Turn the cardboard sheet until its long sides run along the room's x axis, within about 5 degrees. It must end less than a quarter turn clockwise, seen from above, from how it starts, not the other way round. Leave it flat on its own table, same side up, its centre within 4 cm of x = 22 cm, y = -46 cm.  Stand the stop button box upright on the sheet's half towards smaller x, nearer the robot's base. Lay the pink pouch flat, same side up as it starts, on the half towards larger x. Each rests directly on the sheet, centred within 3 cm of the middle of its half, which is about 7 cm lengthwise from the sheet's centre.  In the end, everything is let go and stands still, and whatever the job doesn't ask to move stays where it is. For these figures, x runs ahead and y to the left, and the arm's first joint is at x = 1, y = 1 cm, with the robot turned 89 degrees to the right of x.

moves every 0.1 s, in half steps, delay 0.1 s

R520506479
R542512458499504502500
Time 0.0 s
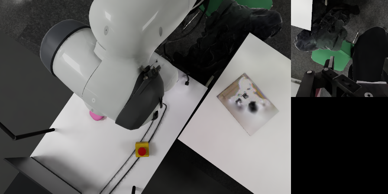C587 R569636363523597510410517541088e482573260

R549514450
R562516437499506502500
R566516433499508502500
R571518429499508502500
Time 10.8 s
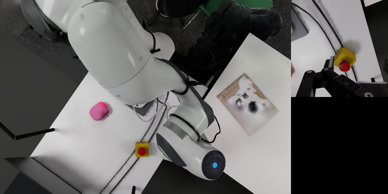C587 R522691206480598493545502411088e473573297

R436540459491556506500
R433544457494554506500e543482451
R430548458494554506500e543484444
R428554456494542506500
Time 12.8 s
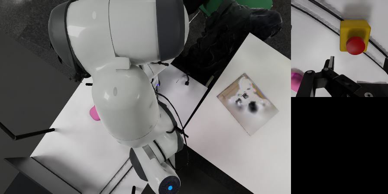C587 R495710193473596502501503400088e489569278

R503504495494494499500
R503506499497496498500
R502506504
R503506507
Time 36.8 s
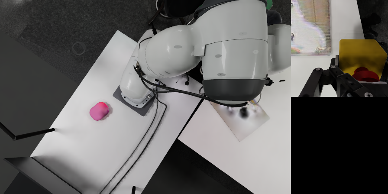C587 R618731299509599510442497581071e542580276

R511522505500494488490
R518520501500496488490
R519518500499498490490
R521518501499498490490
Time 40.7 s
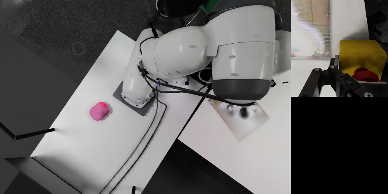C587 R620738298514598510440500580074e548584276

R558500435501512503500
R554502449501510503500
R560508447501512503500
R564514445502514504500
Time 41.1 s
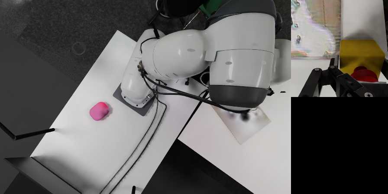C587 R625736289517598509445502583074e547585272

R567518440501516505500
R571520426503518507500
R572522420503520507500
R571522421504520505500
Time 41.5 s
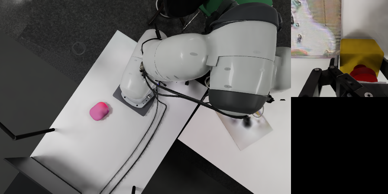C587 R633735280517598507452502588074e549587269

R569524418502520504500
R567524417504518505500
R562524421504518505500
R557524425504516505500
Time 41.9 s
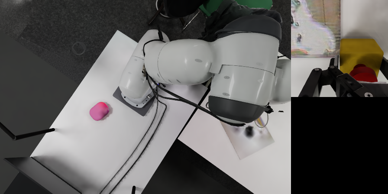C587 R640735267518598505461502592074e551590265

R550524432503514507500
R543526444503512507500
R539524456504510505500
R530524469504508505500
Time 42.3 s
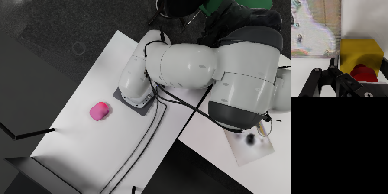C587 R645735258518598504468502595074e552592262

R525524473504506505500
R522524476504506505500
R522524476504506505500
R520524475501506505500
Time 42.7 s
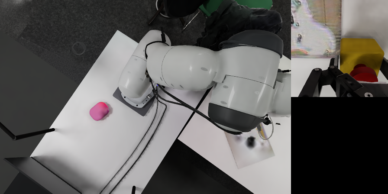C587 R647735256519598504470502595074e553593261

R520524475501506505500
R520524475503506507500
R520524479503504507500
R518524485504504505500
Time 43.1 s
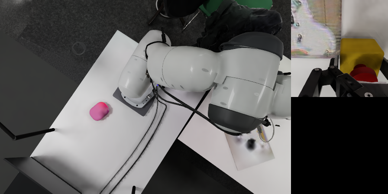C587 R648735253518598503472502596074e554594260

R515524490504504505500
R511524493504502505500
R510522495504502505500
R510522495
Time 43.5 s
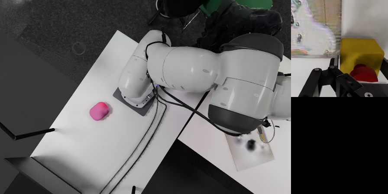C587 R649735252518598504473501596074e554595260

R512520496
R509516496
R507510500
R503502499
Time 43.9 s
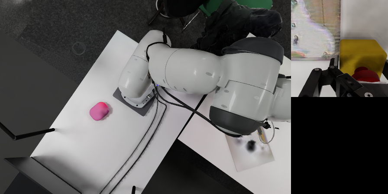C587 R650738251516599505473499596074e556597259

hold
R499494502
R498494503
R498494503
R498494503
R498494503
R498494503
R496494502
R496494502
R495496501
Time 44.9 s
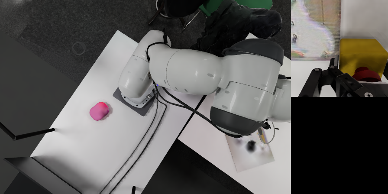C587 R651738251517598505473499596074e556598259

R495498501
R493500500
R493500500
R493500500
R495500501
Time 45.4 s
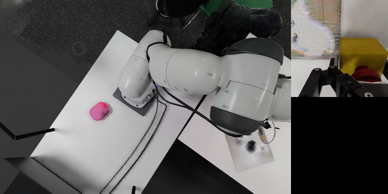C587 R651738251517598505473500596074e556597259

R495500501
hold
hold
hold
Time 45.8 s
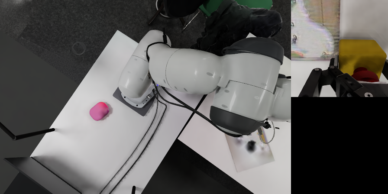C587 R650738251516599505473499596074e556597259

hold
hold
R503500499500500500460
R503500499498500499460
R502500501500500500460
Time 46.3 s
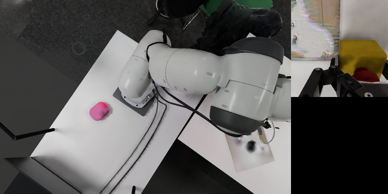C587 R650738251516599505473500596071e556597259

R502500501500500500460
R503500499500500500460
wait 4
R501480505
R501460510
R499430497
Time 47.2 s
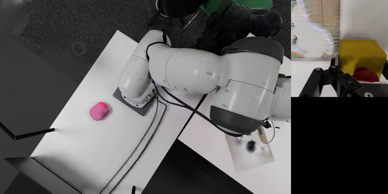C587 R650737251516599505473500596071e555596260

R497404482
R492414451
R487434424
R483460405
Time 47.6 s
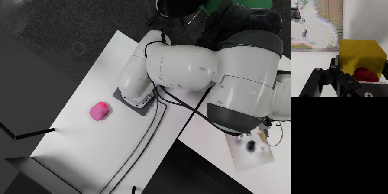C587 R651728248516599504474500597071e552592260

R485482428
R491494429
R500494427504494498490
R506494417504494498490
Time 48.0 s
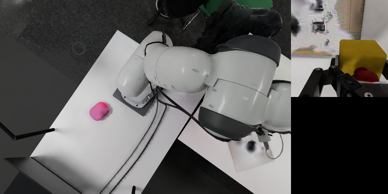C587 R646725235515599503474501597071e548590257

R511496432504496498490
R512500426504496498490
R513504421505496496490
R512506411505494496490
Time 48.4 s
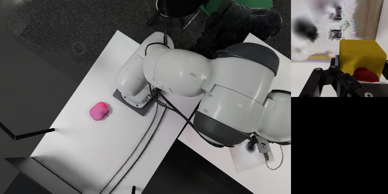C587 R645723224515599503474501597071e546591253

R514506427505496496490
R514506422504496498490
R515506418504496498490
R514504408504494498490
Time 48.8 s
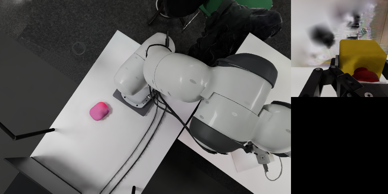C587 R644723212515599503474501596071e546593248

R514504422505494496490
R513506417505496496490
R513508412505496496490e509540461
R514508403505496496490e510544460
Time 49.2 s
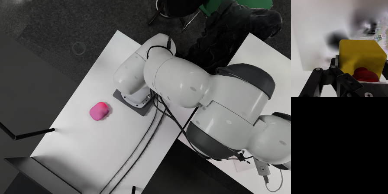C587 R643723201515599503473501596071e545596244

R514508419504496498490
R512508414502496497490
R511510408502496497490
R510508399502496497490
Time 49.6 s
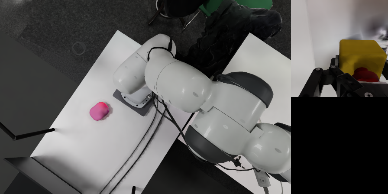C587 R643723190515599504472501596071e546600241

R510510415504496498490
R508510409504496498490
R510512406503496495490
R510510394503496495490
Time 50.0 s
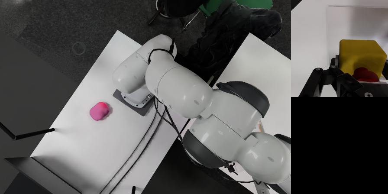C587 R642723179514599504472500596071e546604236

R509512412503496495490
R508514406
R508516402
R509514393
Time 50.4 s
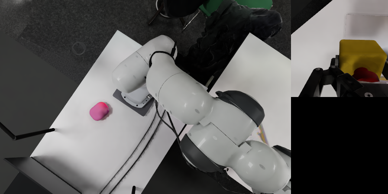C587 R641723167515599504471500596071e546610232

R508514409
R510536422
R509552435
R510560445
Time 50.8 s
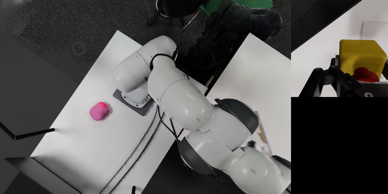C587 R641724157515599505471500596071e547617228

R508560449
R507550453
R505542461
R505536468
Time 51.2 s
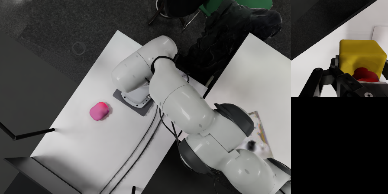C587 R641731154515599505471499596071e549624226

R502532473
R502530478
R502530478
R501530479
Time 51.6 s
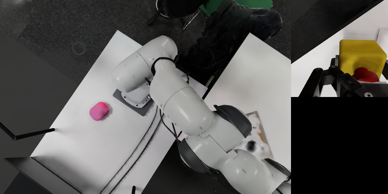C587 R641735153515599506471499596071e549628225

R502528478
R504522479
R504516479
R504514479
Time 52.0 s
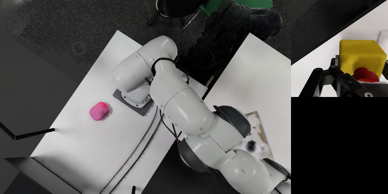C587 R641737153515599506471499596071e550629225

R504512479
R501512482
R499510486
R499506490
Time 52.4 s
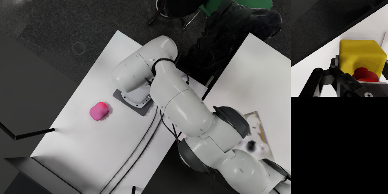C587 R641738151516599506470499595071e550631224

R500502496
R500500500500500500514
hold
R500500504
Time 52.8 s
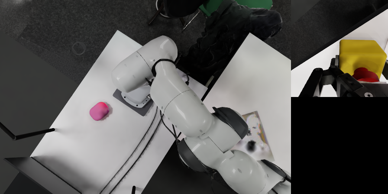C587 R641738150516599505470500595077e550632224

R500500504500500500496
R499502506502500501488
R499502506502500501490
R499502506
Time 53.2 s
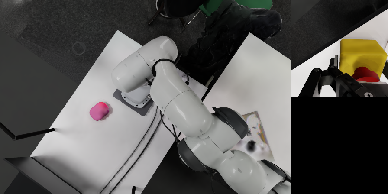C587 R642738150516599505470500595073e550632224

R499502506
R499502506
R499502506
R498502503
hold
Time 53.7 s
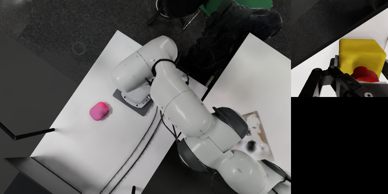C587 R642738150516599506470500595074e550632224

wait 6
R494500517500504500500
R491500534
R477500556498512499500
R464494574498518499500
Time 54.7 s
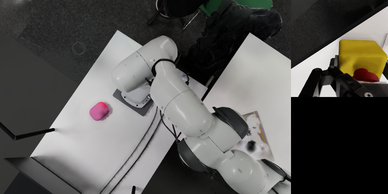C587 R641740153516598506471499596074e549630225

R452488590497522501500
R442482600499524502500
R437482595499522502500
R436482597498522503500
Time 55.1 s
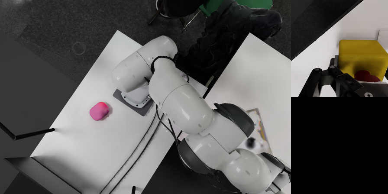C587 R638740164518598505480498598074e548620227

R437480600496522502500
R441480593496522502500
R444480597495524501500
R444480600495524501500
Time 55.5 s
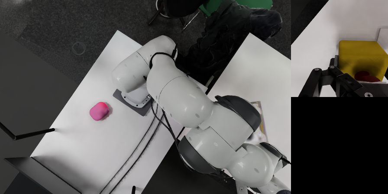C587 R633740177517598504489497599074e546610232

R448482593495522501500
R451480597495524501500
R454480596495524501500
R458480589496522500500
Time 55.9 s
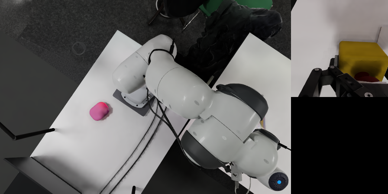C587 R629741190517599502500498600074e545602238

R465480581496520500500
R469478570496518500500
R472478558494516499500
R477480549494514499500
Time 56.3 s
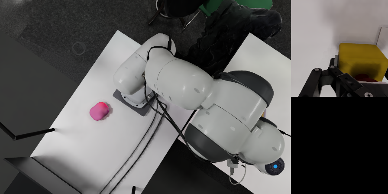C587 R626740201516599501508498600074e546597243

R481480535494510499500
R483482527495510497500
R485482524495508497500
R487482522495508497500
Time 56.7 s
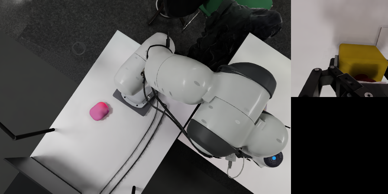C587 R625740205516599500511498599074e546595247

R488482523497508498500
R489482526497508498500
R491482527497508498500
R490484520495506497500
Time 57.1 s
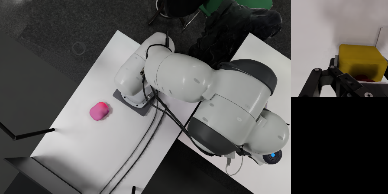C587 R624740208516599500514498599074e546594248

R492484514495504497500
R492484509495504497500
R492484505495504497500
R492484505
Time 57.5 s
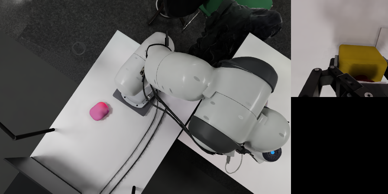C587 R624740209516599499515498599074e546594249

R492484505
R494484506
R495486504
R499490502
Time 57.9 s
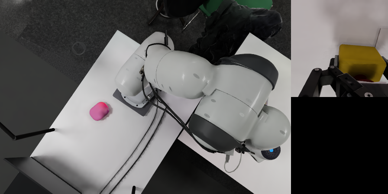C587 R623739210517599497516500599074e546592250

R500494500
hold
R502502497
R502504497
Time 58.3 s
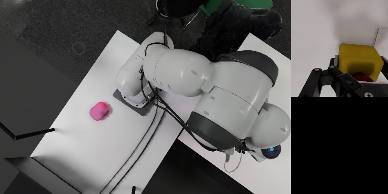C587 R623737210517598497516500599074e545591251

R502504497
R502504497
R502504497
R502504497
R504504498
R504504498
R504504498502498501460
R504504498502498501460
R503504499502498501460
R503504499502498501460
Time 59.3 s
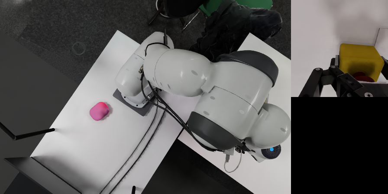C587 R623737210517598497516500599072e545591251

R503504499502498501460
R503504499
R503504499
R503504499
R500504500
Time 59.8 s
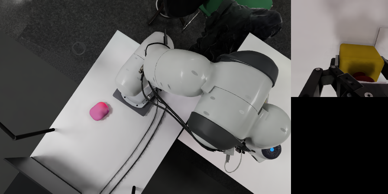C587 R623737210517598497516500599072e545591251

R500484496
R498464492
R504438493500506500490
R512412496498514499490
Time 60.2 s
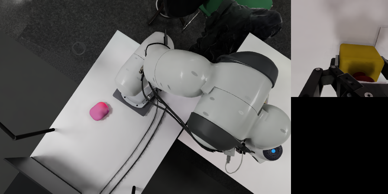C587 R623737209516599498516499599072e545591251

R529406502498528499490
R543410510498542499490
R555430517498550499490
R561452518497556501490
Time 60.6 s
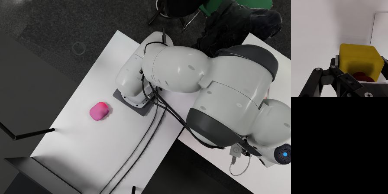C587 R629728208516599496530499595072e545589255

R561468516497556501490
R560476508497558501490
R560484501496558500490
R559488499496558500490
